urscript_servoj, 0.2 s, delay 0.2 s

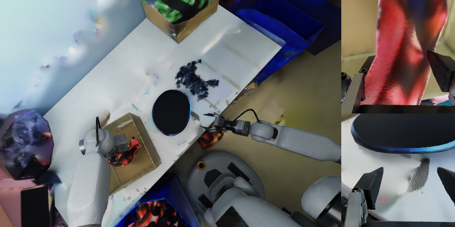R joints -104 40 32 121 34 -11 -6, 376 -221 94, 75 42 -52, 48 -87 0, 71. L joints -51 -79 119 -66 -35 11 70, 577 264 181, -5 39 -92, -92 33 19, 54. Camera 385 -83 932, 19 -4 -98, -70 -70 -11
servoj([-1.8198, 0.6922, 0.5649, 2.1108, 0.5977, -0.1908, -0.1051]) # right
rq_move(72) # right
servoj([-0.8829, -1.3773, 2.0710, -1.1486, -0.6122, 0.1870, 1.2217]) # left
rq_move(116) # left

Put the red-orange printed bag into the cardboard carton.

rq_move(73) # right
servoj([-0.7737, -1.3740, 2.0491, -1.1107, -0.5650, 0.2110, 1.1743]) # left
rq_move(218) # left
